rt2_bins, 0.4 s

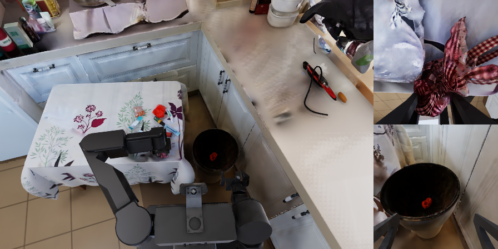R 286 -231 -77, 94 2 -34, 3 -100 1, 99. L 356 138 22, -18 -2 -98, 9 -100 1, 36. Camera -103 35 1054, 52 -2 -85, -3 -100 1

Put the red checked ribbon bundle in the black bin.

0 128 128 128 128 128 128 2 129 127 148 128 127 128 255
